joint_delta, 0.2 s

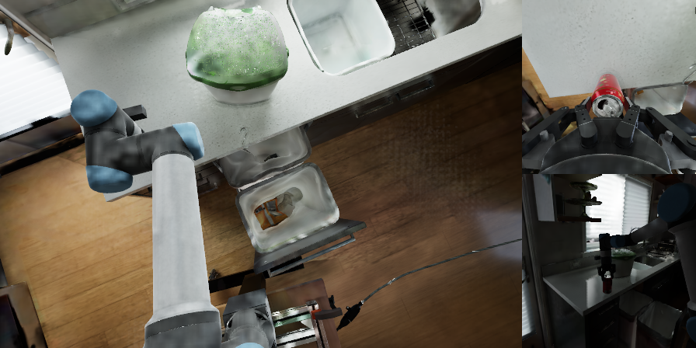R joints -180 -66 92 -106 -90 0, 579 136 124, -18 0 -98, 0 -100 0, 63. Camera 360 -129 919, 12 -3 -99, -25 -97 0

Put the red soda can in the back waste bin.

R500487487520500500499
